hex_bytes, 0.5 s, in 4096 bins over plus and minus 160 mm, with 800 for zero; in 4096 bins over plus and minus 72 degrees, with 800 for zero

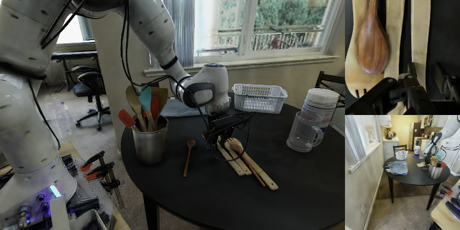R 182 483 618, 14 99 -1, -95 13 -28, 28. Camera 505, -2 47 88, 100 3 0

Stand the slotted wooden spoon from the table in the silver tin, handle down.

82C7D673B7F980F80E9B0
